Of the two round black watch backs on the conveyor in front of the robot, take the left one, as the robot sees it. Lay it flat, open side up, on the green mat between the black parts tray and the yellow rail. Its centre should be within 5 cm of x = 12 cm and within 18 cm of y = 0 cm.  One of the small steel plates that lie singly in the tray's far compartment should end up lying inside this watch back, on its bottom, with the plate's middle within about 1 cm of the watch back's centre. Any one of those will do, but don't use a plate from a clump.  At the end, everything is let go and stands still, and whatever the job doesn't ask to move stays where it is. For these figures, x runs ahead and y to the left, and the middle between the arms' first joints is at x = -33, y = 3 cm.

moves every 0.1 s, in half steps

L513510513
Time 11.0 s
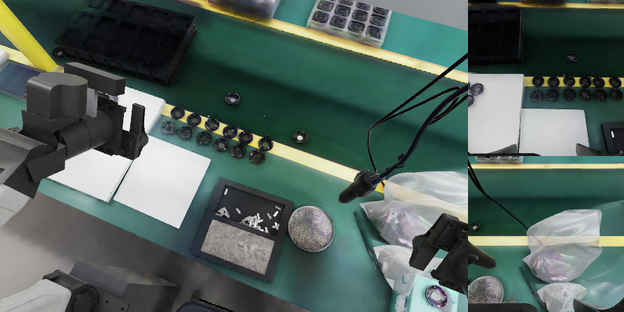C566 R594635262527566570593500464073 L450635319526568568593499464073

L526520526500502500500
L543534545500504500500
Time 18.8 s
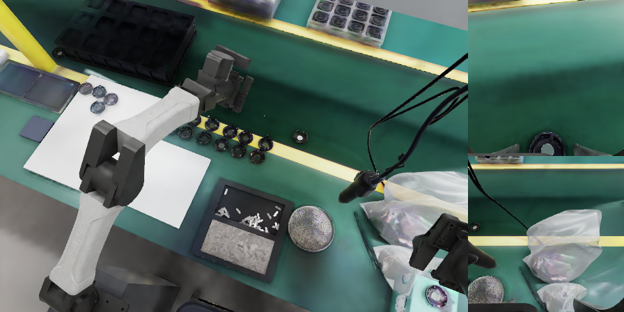C566 R594635262527566570593500464073 L503687379538566565586501448067

hold
L500500500500498500464
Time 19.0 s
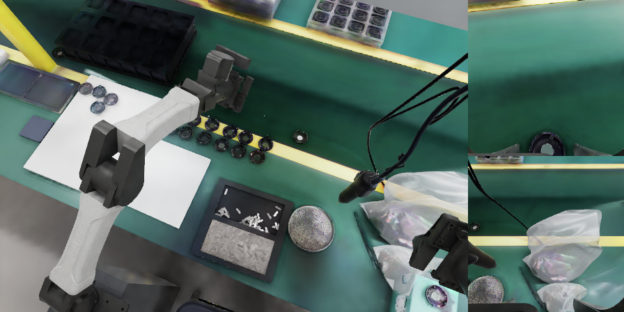C566 R594635262527566570593500464073 L503687379538566565586501448061

L500500500500500500464
L500500500500498500476
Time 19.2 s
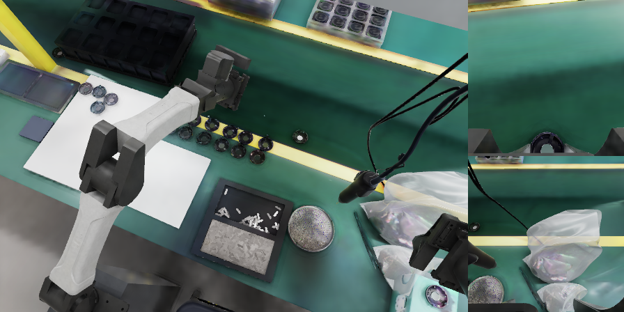C566 R594635262527566570593500464073 L503687379538566565586501448039

L500500500500498500492
L500500500500498500492
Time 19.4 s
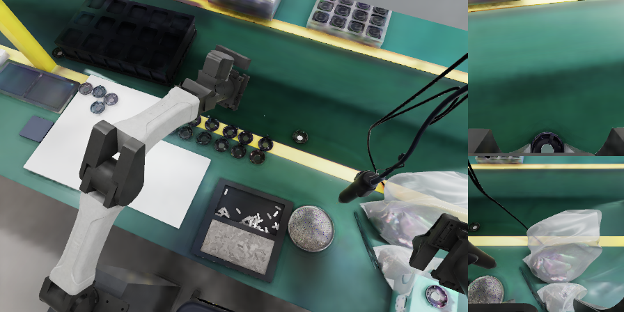C566 R594635262527566570593500464073 L503687379538566565586501448039

L500500500500500500492
L500486500
L500470500
L500442498
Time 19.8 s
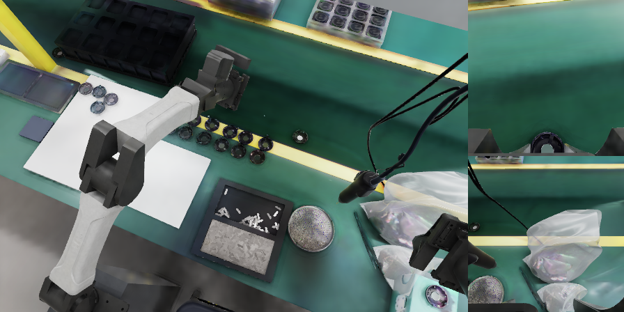C566 R594635262527566570593500464073 L503686378538567564586501448039

L502414498
L518400465502494500490
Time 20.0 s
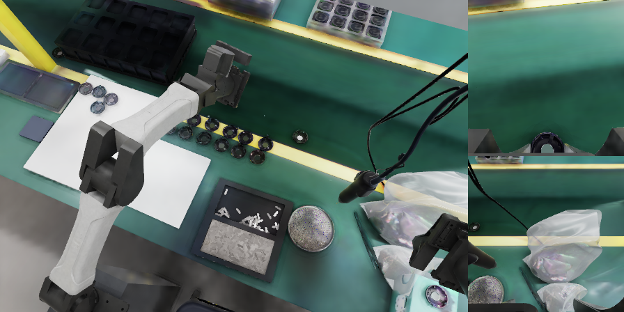C566 R594635262527566570593500464073 L503683379538567564586501448039

L534394432502490500490
L544410406502486500490
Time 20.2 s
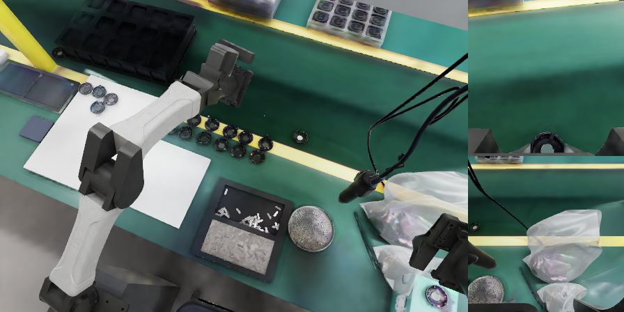C566 R594635262527566570593500464073 L505679374536568564586502449039

L548420399504486496490
L542434406504484496490
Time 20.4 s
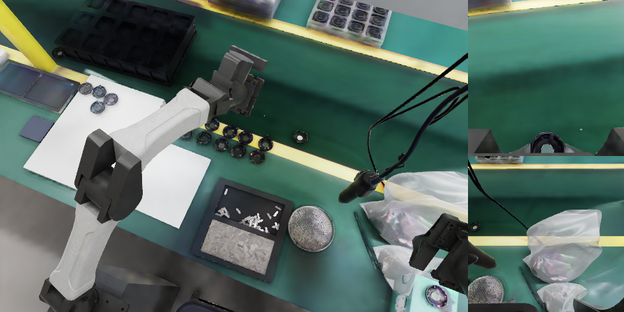C566 R594635262527566570593500464073 L511676364536569563586502449039

L515450447506482494490
L511456459508480494490
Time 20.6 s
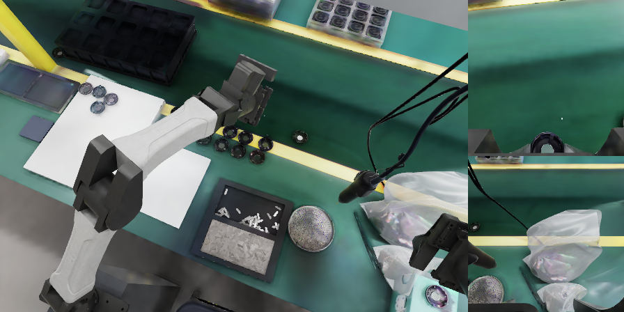C566 R594635262527566570593500464073 L515676358534570563587502450039

L511456451508478494490
L522448441510476493490
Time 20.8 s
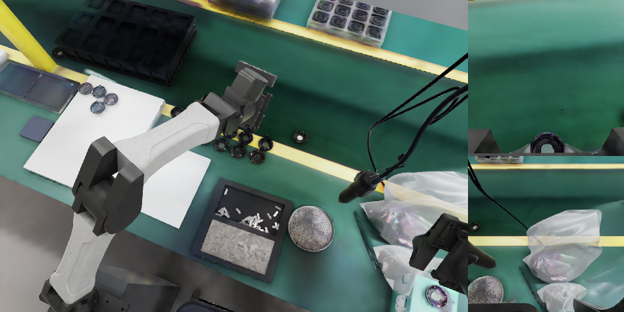C566 R594635262527566570593500464073 L514678354529572564589504455039

L525438455513482489490
L533434448515484487490
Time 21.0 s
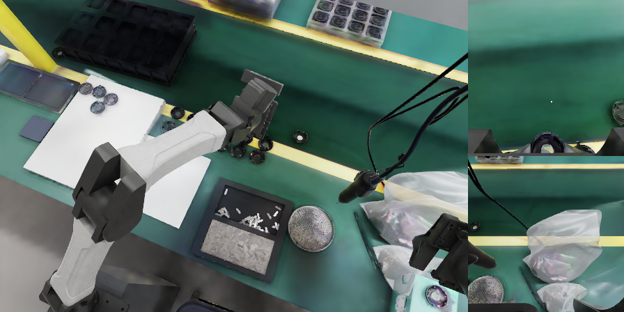C566 R594635262527566570593500464073 L518677349528571564590504456039

L529436446513482489490
L530442440513478489490
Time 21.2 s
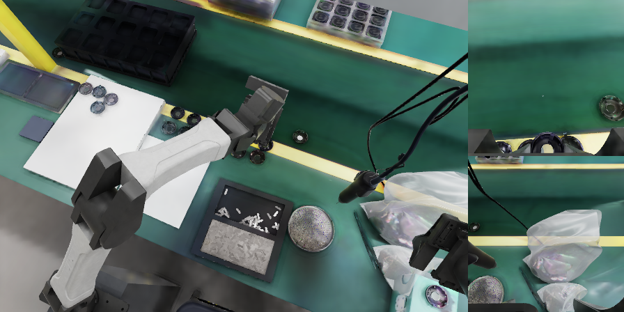C566 R594635262527566570593500464073 L520676344526570566591505459039

L523444459513482489490
L521450449511482491490
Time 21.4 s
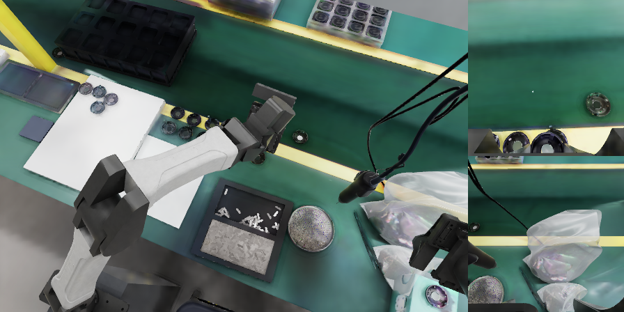C566 R594635262527566570593500464073 L524676339526569567592504460039

L517452443509480491490
L520454433508478493490
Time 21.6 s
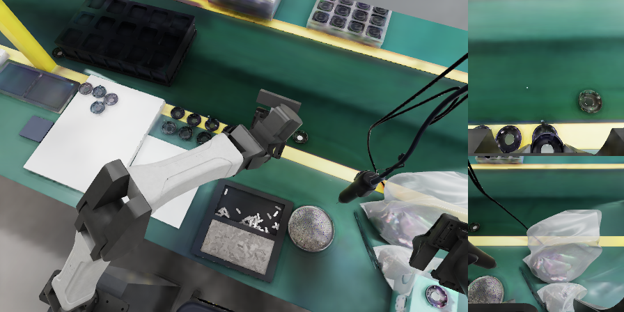C566 R594635262527566570593500464073 L526675335524568569593504464039

L511454447506482492490
L514464443506484494490
